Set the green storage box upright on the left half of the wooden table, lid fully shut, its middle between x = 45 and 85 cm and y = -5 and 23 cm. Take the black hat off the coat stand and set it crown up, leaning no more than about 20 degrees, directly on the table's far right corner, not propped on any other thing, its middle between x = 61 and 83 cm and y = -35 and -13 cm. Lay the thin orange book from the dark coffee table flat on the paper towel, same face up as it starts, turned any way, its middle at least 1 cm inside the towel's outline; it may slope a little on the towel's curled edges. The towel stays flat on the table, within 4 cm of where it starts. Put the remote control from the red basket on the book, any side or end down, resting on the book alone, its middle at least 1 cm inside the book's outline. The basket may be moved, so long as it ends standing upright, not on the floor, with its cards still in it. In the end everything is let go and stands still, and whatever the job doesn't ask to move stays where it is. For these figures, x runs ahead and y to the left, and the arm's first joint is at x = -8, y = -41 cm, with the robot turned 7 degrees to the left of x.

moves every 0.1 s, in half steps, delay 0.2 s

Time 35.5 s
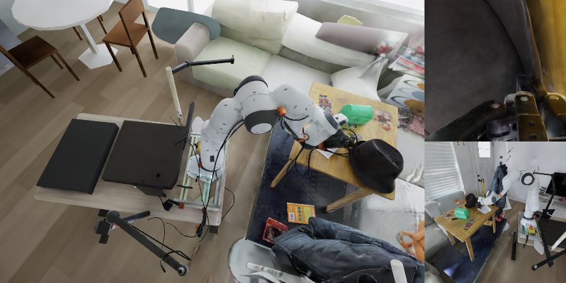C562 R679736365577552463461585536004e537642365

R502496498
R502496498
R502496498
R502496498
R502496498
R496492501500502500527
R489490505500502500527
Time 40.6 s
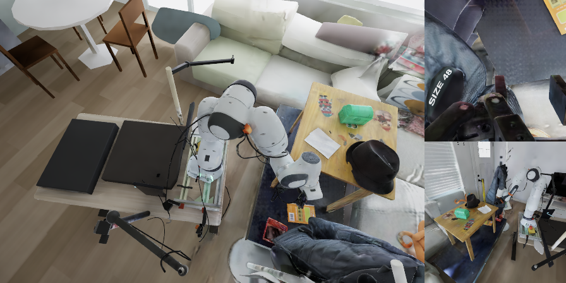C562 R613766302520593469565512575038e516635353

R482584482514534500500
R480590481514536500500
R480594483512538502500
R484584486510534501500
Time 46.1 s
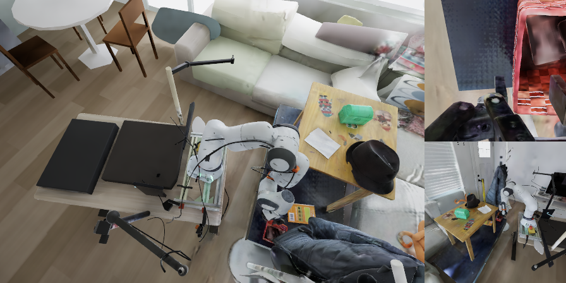C562 R587842288495597476593496463038e569681341

R501582476
R508578483
R510574487
R510568487
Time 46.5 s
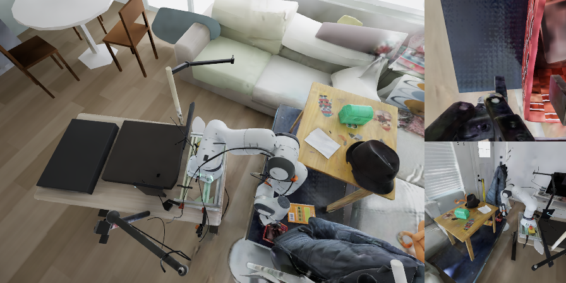C562 R584851283494597476593496463038e571689336

R510566489
R509552491
R509538495
R508526499501502496463
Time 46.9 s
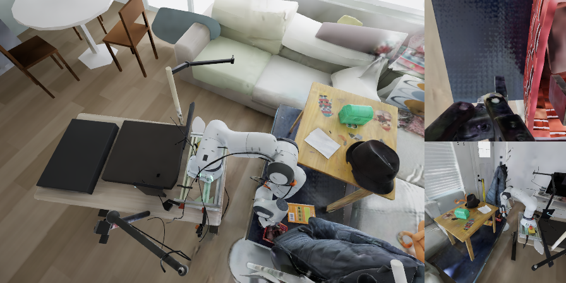C562 R584858282494597475593496463038e572696334

R508520501501502496463
R508518503503502496465
R506516503502502498476
R504516503502502498486
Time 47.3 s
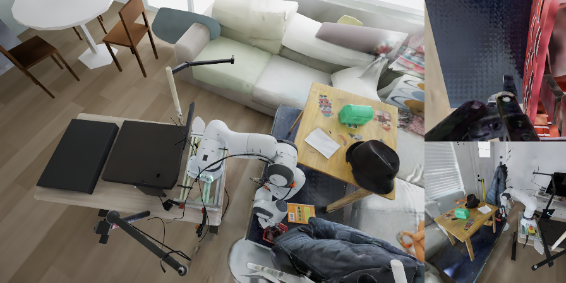C562 R585860281495597475593496463020e573699333

R502512500
R500512502
R500512502
R500510502
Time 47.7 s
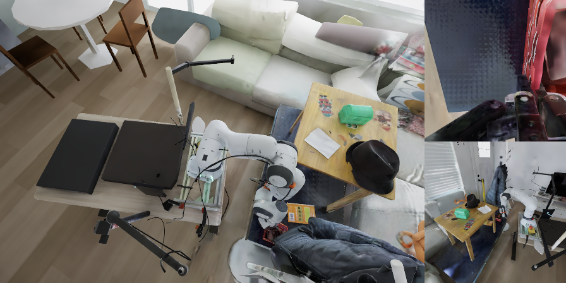C562 R586861281496597475593495462004e572699333

R500510502
R498512502
R498512502
R495508507
R494504513
R489504521
R486504528
R486504528
R481504534
R479504540
R476504543
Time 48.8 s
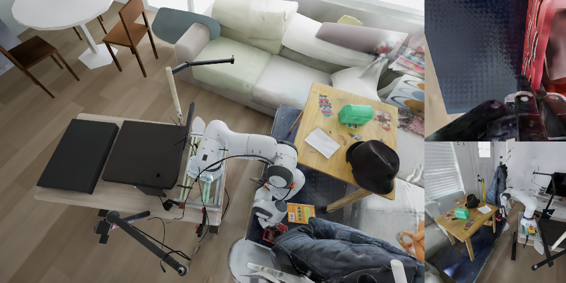C562 R586861281497597475592493462004e572699332

R474504545
R472504547501498506497
R472504547501498506497
R472504541501498506497
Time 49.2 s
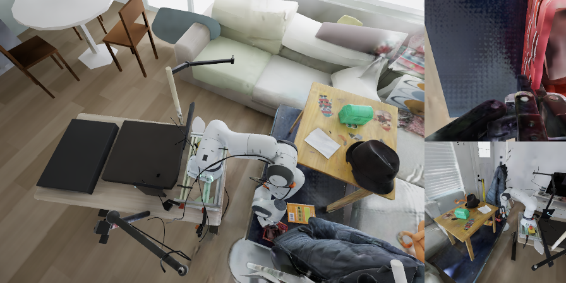C562 R586861283498597475592492462004e573699333

R473504535501500506497
R476504529501500506497
R476504527501500506497
R476504525501500506497
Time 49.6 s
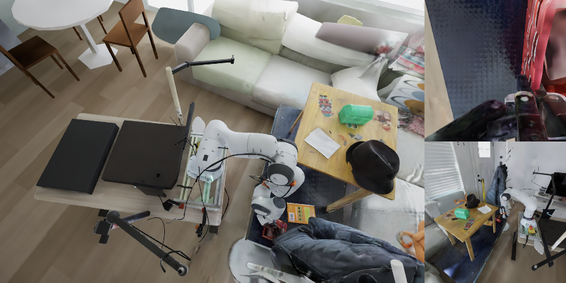C562 R585861285498597475592492463004e573699335

R476504525501500506497
R477504523501500506497
R479504521501500506497
R479504519501500506497
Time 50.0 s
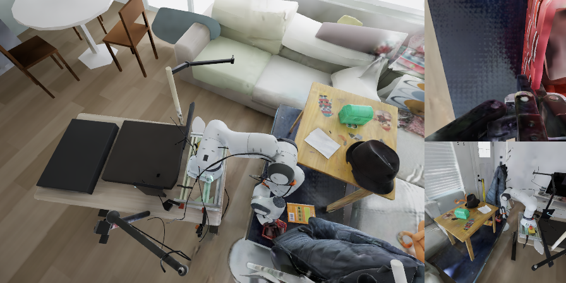C562 R585861286498597475592492463004e574699335

R480502517501500506497
R480502517501500506497
R480502517501500506497
R480502517
R480502515
R482502514
R482502514
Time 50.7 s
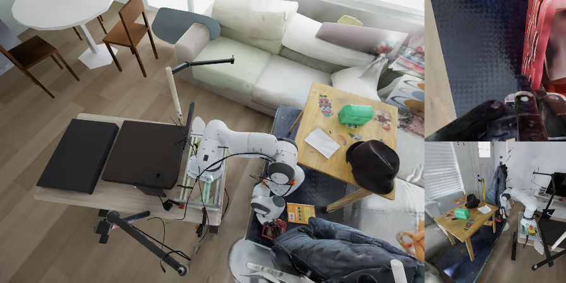C562 R584861287498597475593493463004e574699336

R482502514
R482502514
R482502514
R482502514
R482502514
R482502514
R482502512
R482502512
R487506508
R493508505
R489510507
R487512508
R480512512
R474512517
R469512522
R466512528
R466512528
R470512530
R472512531
R474512531
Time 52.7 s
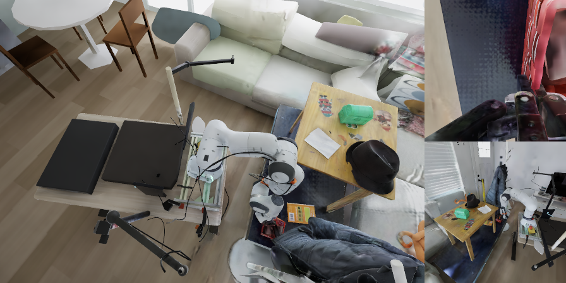C562 R583861288498597475593493463004e574699337

R476512527
R479512523
R481512520
R482512518
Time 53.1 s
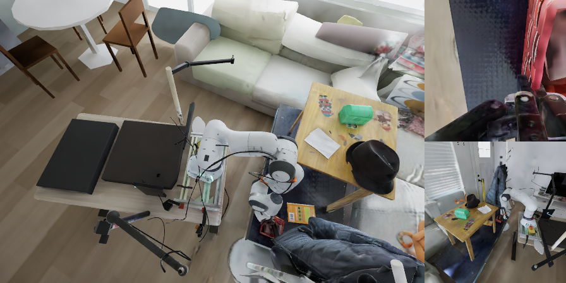C562 R582861290497597475593493463004e575699338

R482512518
R482512518
R482512516
R482512516
R482512516
R482512516
R484512516
R484512516
R484512516
R481504524
R478496531
R471494555
R464490576
R460470588
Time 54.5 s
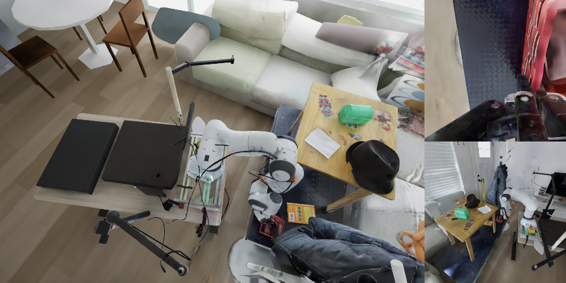C562 R581861291497597474593493464004e575699340

R461448594
R471410579503498504497
R486374559502496502497
R516346528502484498497
